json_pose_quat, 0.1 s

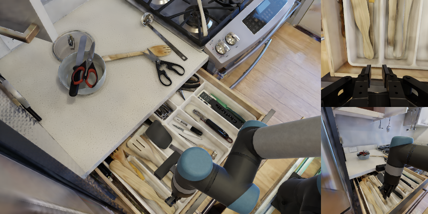R 296 239 3, -2 13 -99, 0 -99 -13, 19. Camera 260 363 865, 31 -33 -89, -73 -68 0
{"arm": {"position": [0.296, 0.239, 0.003], "rotation": [0.065, -0.998, 0.001, 0.011], "gripper": 0.019}}

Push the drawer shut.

{"arm": {"position": [0.223, 0.256, 0.002], "rotation": [0.103, -0.994, 0.002, 0.018], "gripper": 0.000}}
